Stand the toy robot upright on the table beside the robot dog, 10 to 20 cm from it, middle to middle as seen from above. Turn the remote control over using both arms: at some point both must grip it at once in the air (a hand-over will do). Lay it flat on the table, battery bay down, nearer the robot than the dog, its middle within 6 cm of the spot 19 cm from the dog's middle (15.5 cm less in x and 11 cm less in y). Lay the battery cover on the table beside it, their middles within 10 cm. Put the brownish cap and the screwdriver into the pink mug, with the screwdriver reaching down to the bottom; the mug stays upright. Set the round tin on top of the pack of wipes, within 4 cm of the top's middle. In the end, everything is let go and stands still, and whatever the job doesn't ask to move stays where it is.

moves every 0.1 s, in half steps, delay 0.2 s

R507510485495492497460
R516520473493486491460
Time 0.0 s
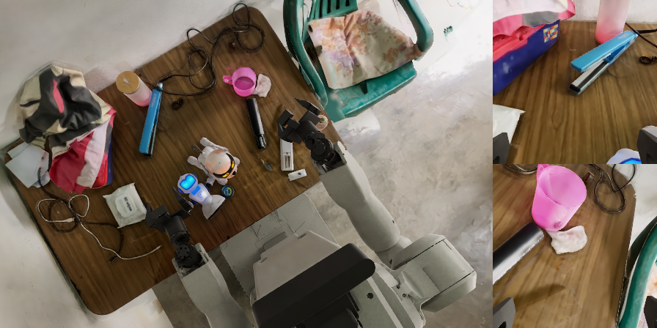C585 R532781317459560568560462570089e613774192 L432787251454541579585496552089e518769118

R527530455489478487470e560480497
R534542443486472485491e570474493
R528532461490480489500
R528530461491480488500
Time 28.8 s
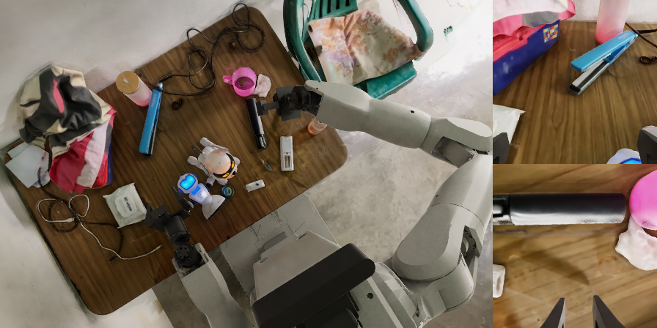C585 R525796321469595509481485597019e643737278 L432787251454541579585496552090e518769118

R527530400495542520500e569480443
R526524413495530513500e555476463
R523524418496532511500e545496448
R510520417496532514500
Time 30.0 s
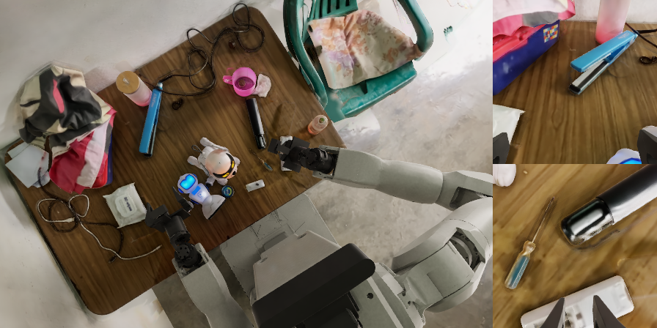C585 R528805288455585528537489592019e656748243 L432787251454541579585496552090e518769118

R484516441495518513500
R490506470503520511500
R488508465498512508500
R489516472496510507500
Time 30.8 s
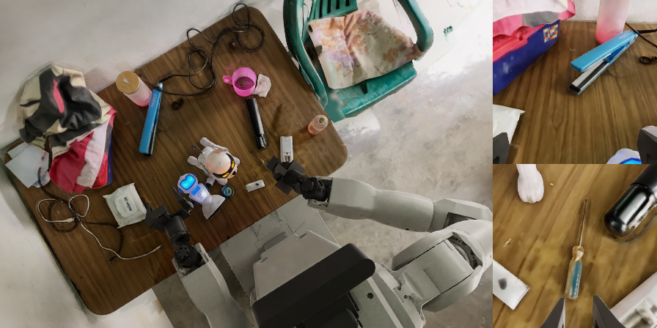C585 R522811273451579538558497581019e654756224 L432787251454541579585496552090e518769118

R493512503500508504500
R495510501500508504500
R491510499500508504500e493506496
R497508501e498502503
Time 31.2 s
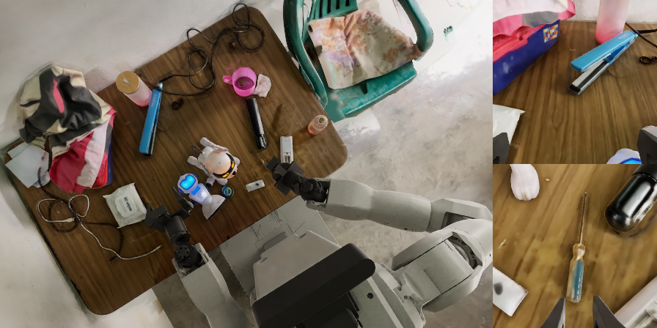C585 R522814273451578540562499578019e653756224 L432787251454541579585496552090e518769118

R497504501
R497496505
R497496505
R498498503
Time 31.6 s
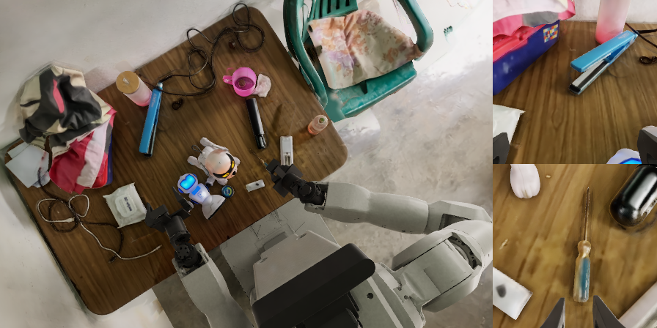C585 R521816272452577541564500577019e652757223 L432787251454541579585496552090e518769118

hold
hold
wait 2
R498506503500502500517
R497514505500504500517
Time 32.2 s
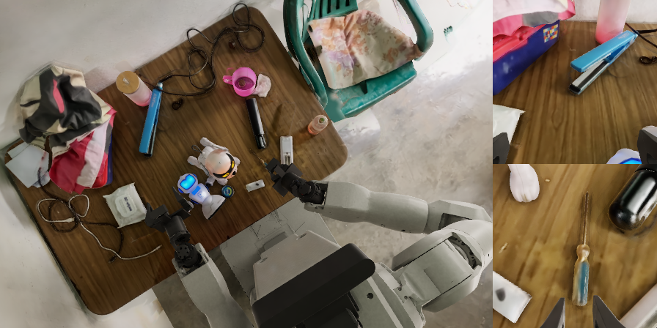C585 R521815273451577541564500577019e652757223 L432787251454541579585496552090e518769118

R495526509500506500510
R491528507500506500500
R492522505500506500500
R494516506
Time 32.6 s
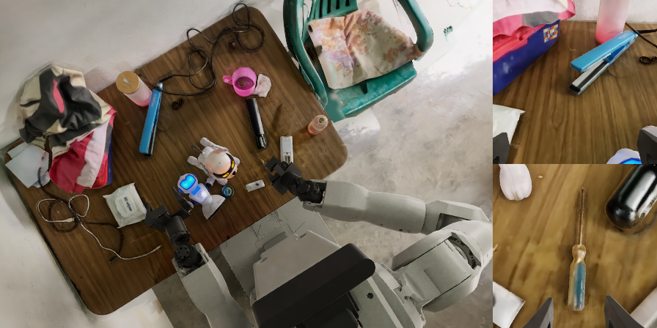C585 R521818274452577542566500575035e651758223 L432787251454541579585496552090e518769118

R493516503
R495516504
R493514503
R495512501
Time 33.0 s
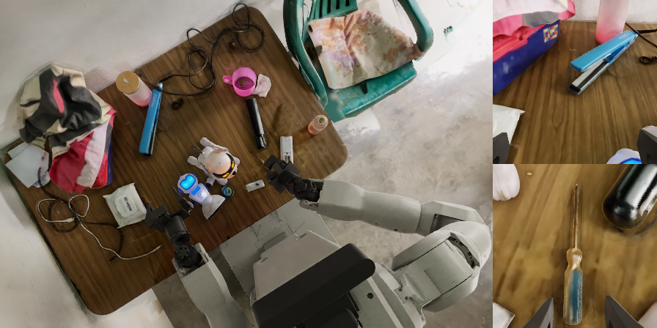C585 R520822276454577543568500573035e648760222 L432787251454541579585496552090e518769118

R496512500
R498510499
R498506499
hold
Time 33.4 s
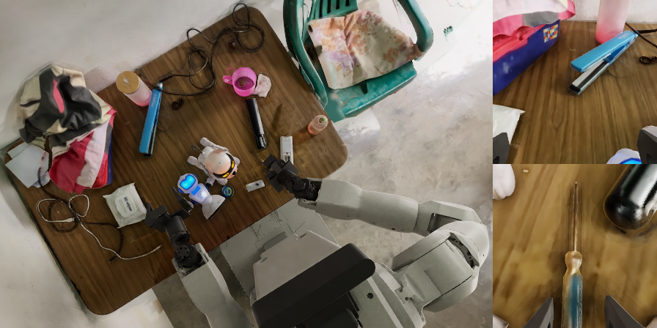C585 R519825276454577543568500573035e647761222 L432787251454541579585496552090e518769118

hold
hold
R498500496
hold
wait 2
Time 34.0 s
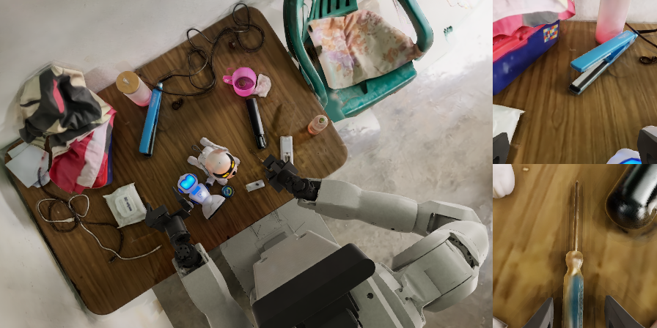C585 R519825276454577543568500573035e647761222 L432787251454541579585496552090e518769118

hold
R502500501500500500465
R500500500500500500465
R500500500500500500478
R500500500500500500489
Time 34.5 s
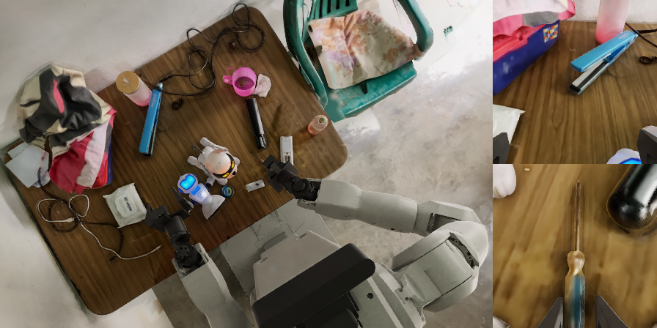C585 R519825276454577543568500573017e647761222 L432787251454541579585496552090e518769118

R501502498500500500489
R500500500500500500489
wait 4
R500474500
R500446500
R502406501
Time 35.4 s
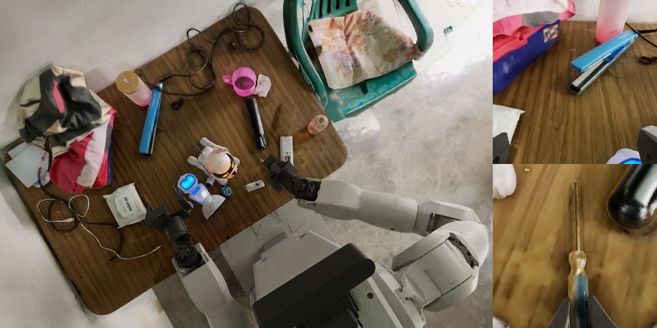C585 R519825276454577543568500573013e647761222 L432787251454541579585496552090e518769118

R506382506502498501490
R520378514501492494490
R528382524502486489490
R543394545505480484490
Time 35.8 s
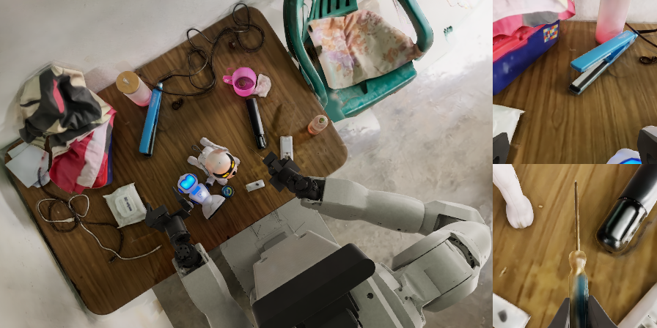C585 R519807277453577543567499574013e649759224 L432787251454541579585496552090e518769118

R556404559505476480490
R557430565505476480490e556408632
R553450562507478481490e557386642
R554460558505476480490e555366645
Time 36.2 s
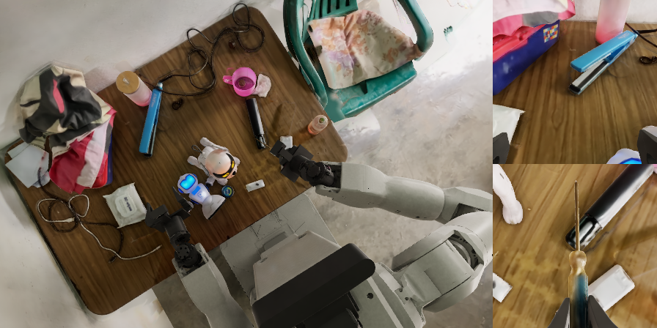C585 R528789285457582538557492582013e656751235 L432787251454541579585496552090e518769118

R544468547505480484490e543382619
R551466559507478481490e541366618
R563468570507474476490e540352615
R565472574505474475490e536348603
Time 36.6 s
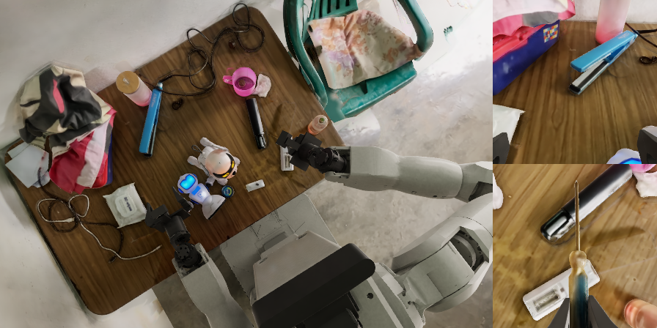C585 R534784291460585535547486587013e663736253 L432787251454541579585496552090e518769118

R571474584508470472490e530348593
R577476593509470470490e524354580
R573476593509472473490e518372562
R568476597510472471490e507380558
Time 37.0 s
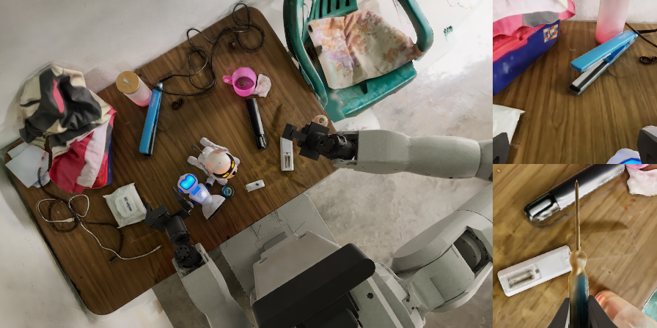C585 R541782298464588530532482593013e667718266 L432787251454541579585496552090e518769118

R561478597510470468490e500396551
R544480578508474475490e495418544
R541480587507464469490e488422547
R549474613510456460490e482420552
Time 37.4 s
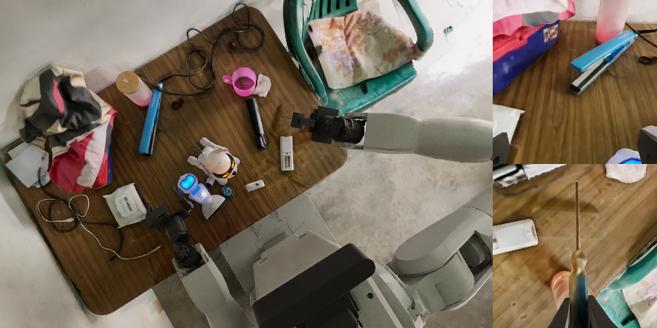C585 R549781307471591529518476595012e669704274 L432787251454541579585496552090e518769118

R547470636512446456490e470422566
R546470626512452453490e468420565
R542468640512444444490e453420582
R530466651513436436490e431422599
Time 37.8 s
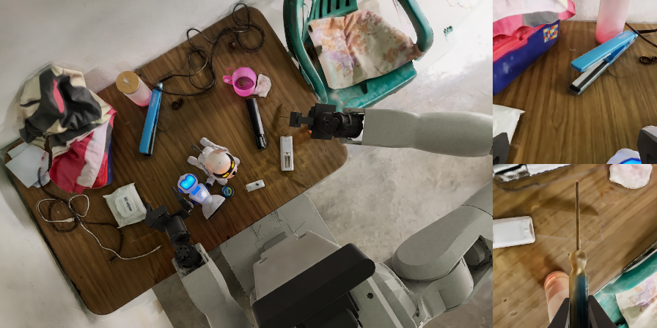C585 R548780310472592527510475596012e667701277 L432787251454541579585496552090e518769118

R531466647514440438490e432418597
R532464641514446441490e434416594
R535466636513450443490e438414588
R525462648516442435490e419420603
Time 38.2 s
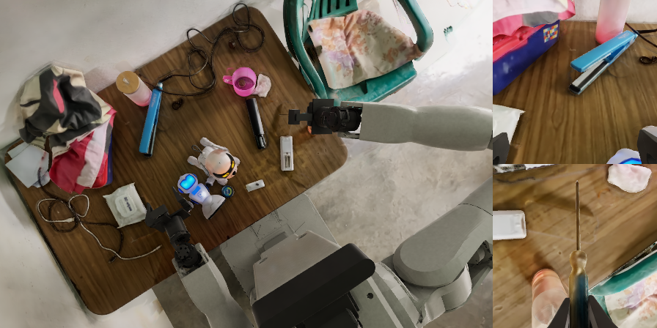C585 R548780313473593526501473596012e665699281 L432787251454541579585496552090e518769118

R524462643514446438490e424428595
R527462638514452441490e431434587
R506456649517444433490e406442602
R509456641516450438490e414450593
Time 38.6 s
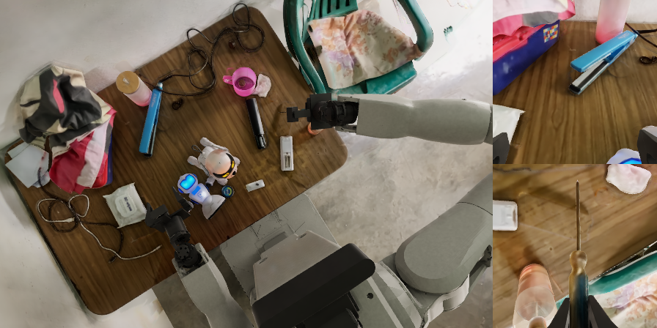C585 R548781317476594525491473596012e663698284 L432787251454541579585496552090e518769118

R489454650520442432490e391456607
R491454639518448439490e401464595
R468452639520446435490e379472605
R444450639520444435490e360478609
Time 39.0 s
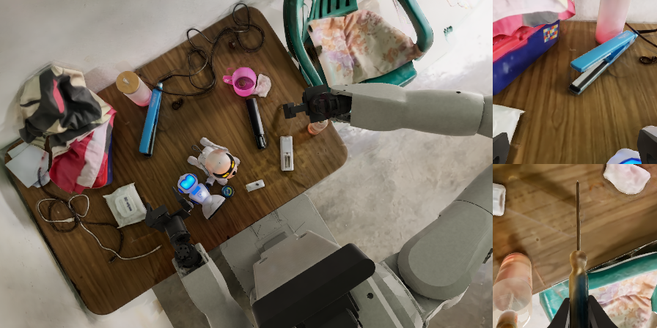C585 R547780323483596524477473593012e658697289 L432787251454541579585496552090e518769118

R448452621518454443490e376488594
R446452605517460452490e386494581
R428456589516464458490e384502573
R411466566511470469490e387512560
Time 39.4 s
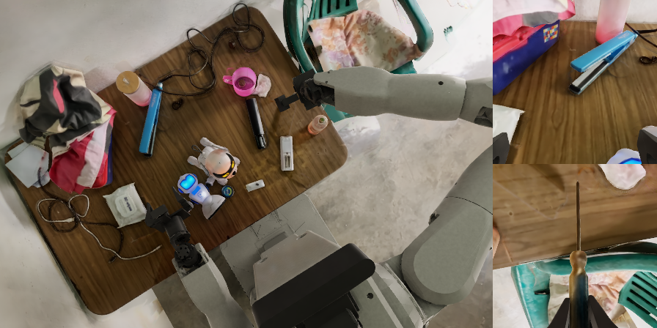C585 R544779334498597526454476585012e647696298 L432787251454541579585496552090e518769118

R414482539506474478490e403520545
R417492525503476483490
R424496522501476482490
R433496523501478482490
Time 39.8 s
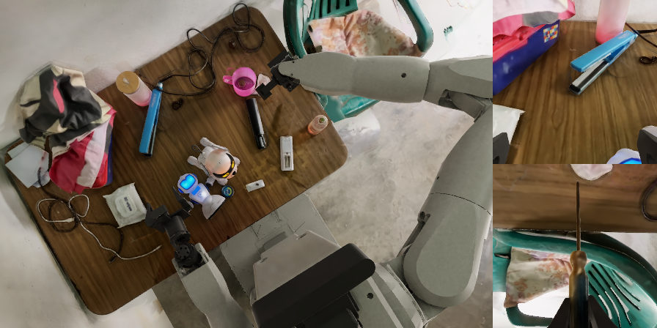C585 R530773346511593534434482573012e628698309 L432787251454541579585496552090e518769118

R426486530505478484490e419518519
R427484528505480484490e421522515
R434496521503482488490
R456510504500486488490
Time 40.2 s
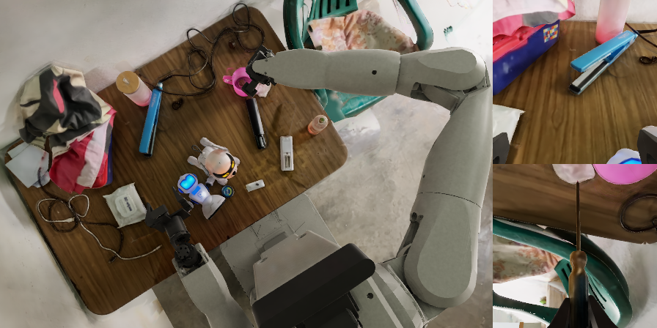C585 R518770352518590539422489562012e613699313 L432787251454541579585496552090e518769118

R466510505501490491490
R472508511501492494490
R477508514501494494490
R479508508501494494490e475518499
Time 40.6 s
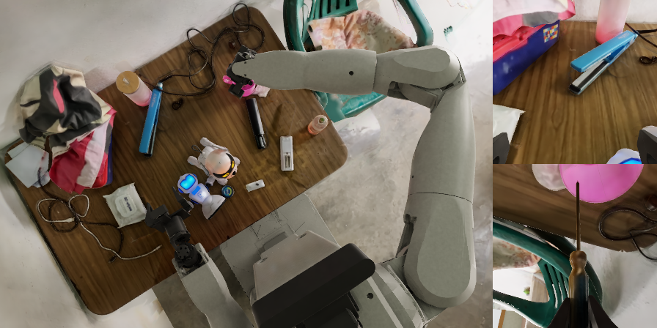C585 R509773353521589540416495554012e602701315 L432787251454541579585496552090e518769118

R483510506500494496490e480520498
R482512499499494497490
R487514499500496496490
R489514503500496496490
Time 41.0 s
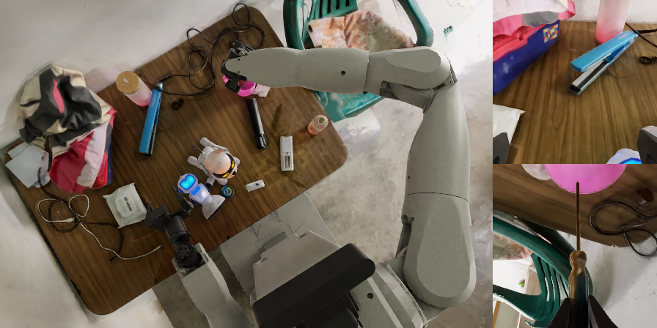C585 R506772357522588543414497551012e598703315 L432787251454541579585496552090e518769118

R486510503499496497490
R491506499
R497506498
R499504497
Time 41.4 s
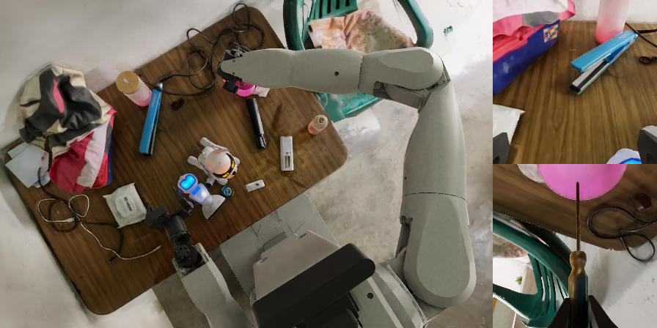C585 R504774357523587543413499549012e595704315 L432787251454541579585496552090e518769118

R499504497
R501504498
R501504498
R498504499
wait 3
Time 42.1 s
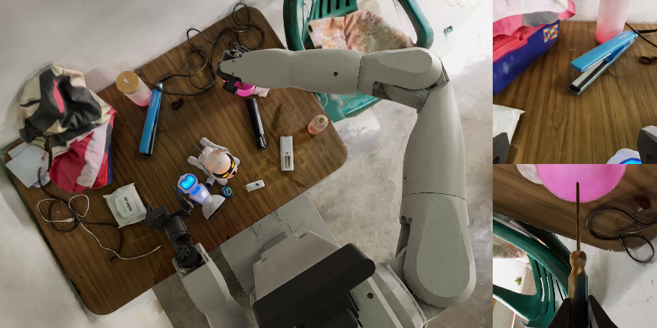C585 R504775357523587543413499549012e595704315 L432787251454541579585496552090e518769118

hold
R498524496
R497546493
R497570486
R499580483
R497574486e486556480
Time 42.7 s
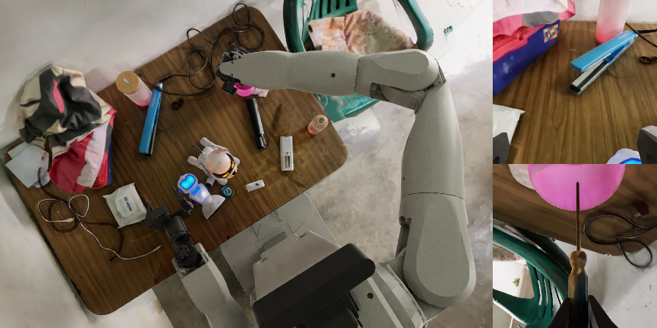C585 R503780357522587543412499548012e594706315 L432787251454541579585496552090e518769118

R498548492e491546483
R499542490
R500538493
R498532496
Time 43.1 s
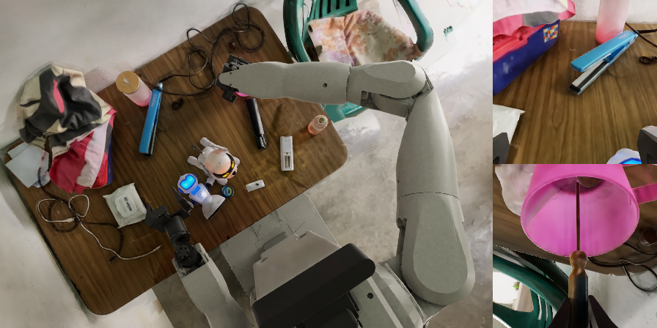C585 R502792355523587543413499549012e591715312 L432787251454541579585496552090e518769118

R498526496
R499524495
R499518497e497522489
R498516499e497522489
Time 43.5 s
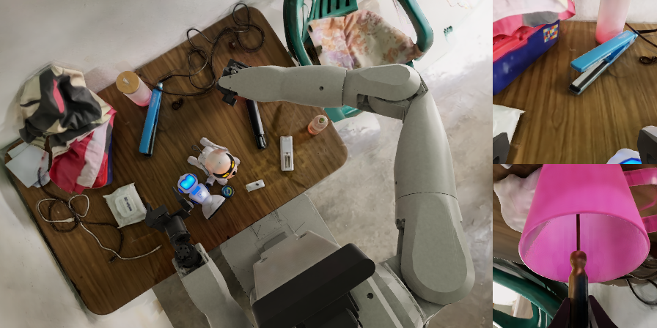C585 R502798354523587543412500548012e590718310 L432787251454541579585496552090e518769118

R500520496
R500518496
R499514497
R500508500
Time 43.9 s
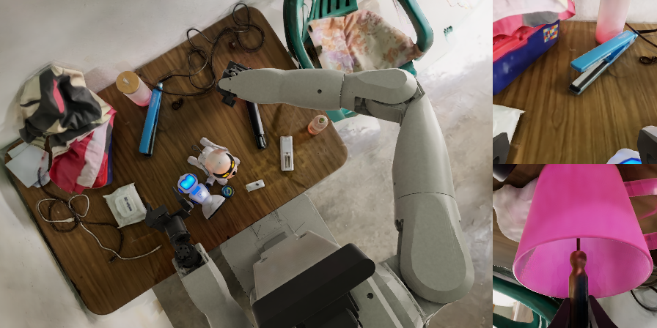C585 R501801353523587543413499549012e590721309 L432787251454541579585496552090e518769118

hold
hold
hold
hold
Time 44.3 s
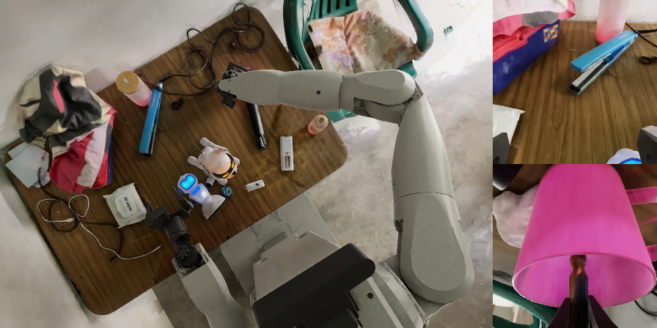C585 R501802353523587543413499549012e589721309 L432787251454541579585496552090e518769118

R502500501500500500517
R502500501500500500517
R500500500500500500514
hold
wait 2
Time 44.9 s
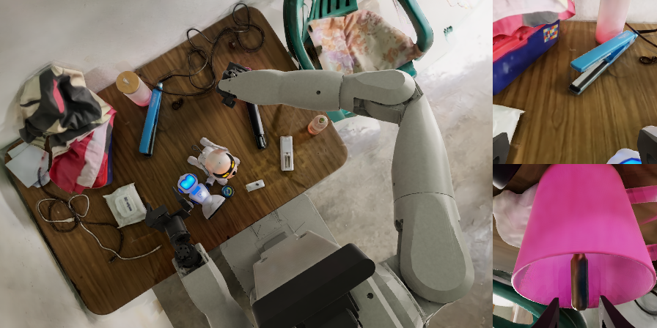C585 R501802353523587543413499549027e589721309 L432787251454541579585496552090e518769118

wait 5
R500474500
R500446500
R509420477497494501500
R518404462496490502500
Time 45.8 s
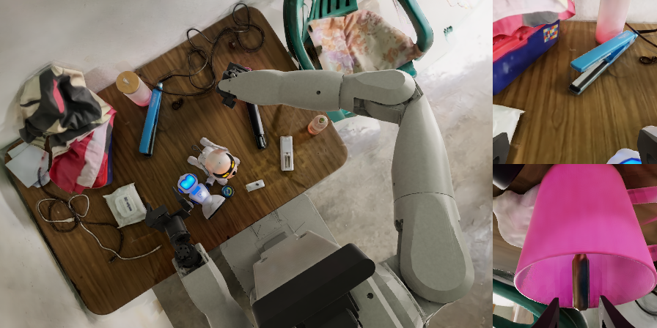C585 R501801352524587542413500548027e590721309 L432787251454541579585496552090e518769118

R531440449493488503500
R537486443493488503500
R537516431492488502500
R533524445492492498500
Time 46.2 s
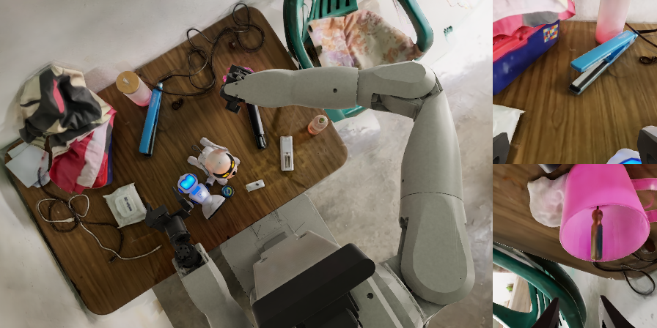C585 R504787345519589542409499542027e598715311 L432787251454541579585496552090e518769118

R528522445493492500500
R528516442493490503500
R529516429491486504500
R527514451493492500500
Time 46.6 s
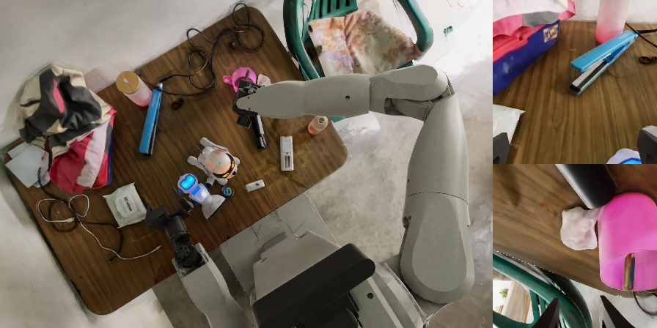C585 R510791334517591539407502536027e606716309 L432787251454541579585496552090e518769118

R530518450493492500500
R529518440493490500500
R532520428492486502500
R527518447493490500500e535518481
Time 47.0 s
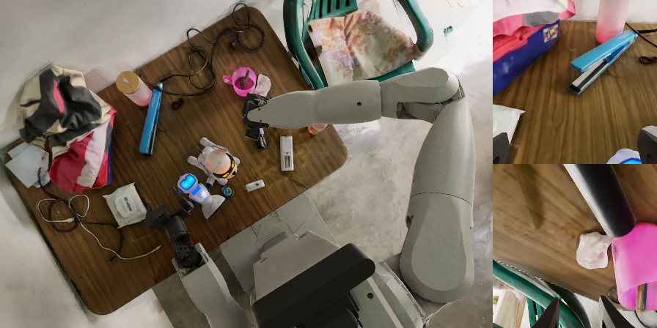C585 R515793324512592536405501530027e612716308 L432787251454541579585496552090e518769118

R529516452493492500500e537520478
R531518441493490500500
R536522428492488502500
R526516448493492500500
